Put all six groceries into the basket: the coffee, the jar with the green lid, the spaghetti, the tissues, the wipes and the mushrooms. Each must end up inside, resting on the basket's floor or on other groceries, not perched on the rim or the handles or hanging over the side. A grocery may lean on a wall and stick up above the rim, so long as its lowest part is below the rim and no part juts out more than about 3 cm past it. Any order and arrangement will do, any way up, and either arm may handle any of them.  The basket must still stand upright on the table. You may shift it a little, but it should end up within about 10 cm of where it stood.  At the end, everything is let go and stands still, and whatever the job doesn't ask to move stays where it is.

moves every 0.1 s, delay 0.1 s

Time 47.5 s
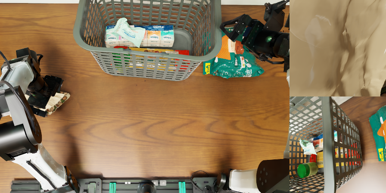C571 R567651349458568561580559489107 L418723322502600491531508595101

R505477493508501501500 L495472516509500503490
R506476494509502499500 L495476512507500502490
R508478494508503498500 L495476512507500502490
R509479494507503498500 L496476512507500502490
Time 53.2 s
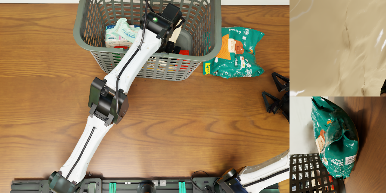C571 R619707337458526587510597476107 L519708364506598521593502464101

hold
R497503512 L500499500500500500514
R493506523501499499500 L500499500500500500508
R487510527498499502500 L502499498499501498507
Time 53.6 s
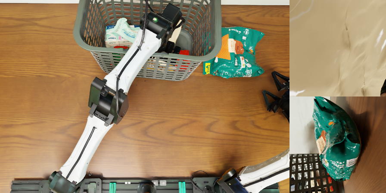C571 R619706339458525587514597479107 L519708364506598521593502464104

R484514525496499505500 L505498497499501497500
R487513521495500505500 L506483499498500489500
R489512519495501505500 L508464502498499480500
R492508516496502504500 L512446504498499471500
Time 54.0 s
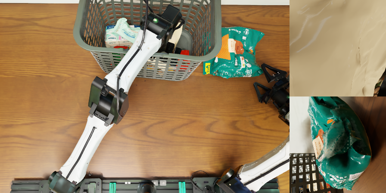C571 R612710348453524585514597480107 L520709363508598518593499464107

R494505515497503503500 L510430507499499466500
R496504513497503503500 L496414511503497466500
R497504513497503503500 L485405513506495468500
R497504512497503502500 L468403508509493478500
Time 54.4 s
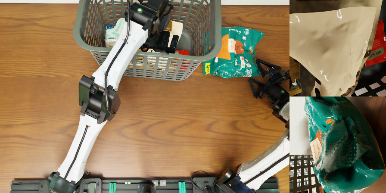C571 R609711353452524584513597480107 L519695367533593518591474469107

R497503512497503502500 L456410502510492488500
R497503511497503502500 L449419492514493500500
R498503510497503502500 L446421488518493507500
R499503507497503501500 L443421479522493513500
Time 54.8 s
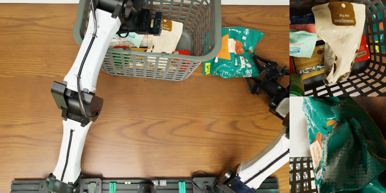C571 R607711356452524584513597479107 L506673369540587528591466475107

R501502506498503501500 L439423473523492517500
R502505504498502501489 L436435464520491518500
R502507503499502501489 L434445459518490518500
R501509502499501501481 L431460454513489515500
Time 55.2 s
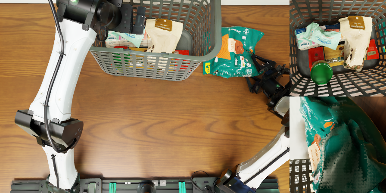C571 R607712358453525584512597478099 L488648358524583551597486478107

R500509502498501501487 L430470451510488512500
R500506501498501501460 L430483448507487508500
R500503501499501501460 L431493447505487505500
R500499501500500501460 L433500448503487503500
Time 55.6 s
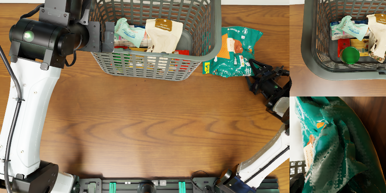C571 R607715358453526584512597477067 L466640341507580560600497492107

R500498502500500501460 L436504450502486502500
R500498502500500501460 L438507452502485502500
R500498502500501501460 L440509453502485502500
R500498501 L449507460502487502500
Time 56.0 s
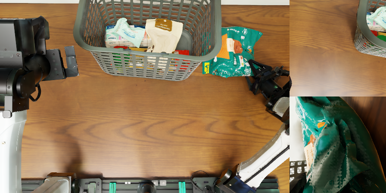C571 R607715358453526584512597477065 L443642323492579561599500513107

R500498501 L459505467502489502500
L479503482501496501500
L493502492
L501500499501504500500
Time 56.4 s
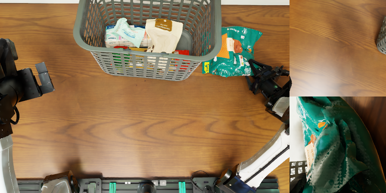C571 R607715358453526585511597477064 L429644313481578560596502528107

L502500499501503500500
R500494500 L502499499501503500500
R500489500 L502499499
R500480500 L501498499
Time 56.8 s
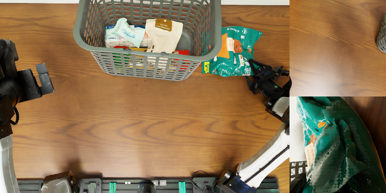C571 R607715358453526585511597477064 L429644313481578560596502527107

R500471500
R501461500
R501453500503499498490
R501448501505498497490
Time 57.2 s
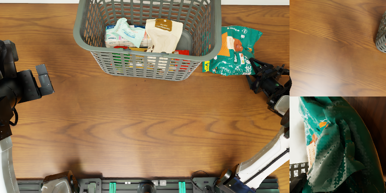C571 R606712358454529584508595471063 L429644313483577561597502525107

R502445502507498496460
R502452504509497496460
R502458505510496495460
R502464504510496496460
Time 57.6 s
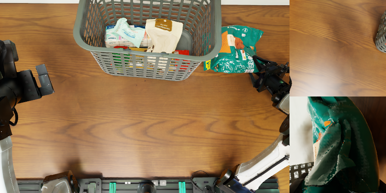C571 R606706357456532584507594468059 L429644313483577561597502525107

R501465504510496496460
R500465503510496496460
R501465503510496496490
R500468503509496496490
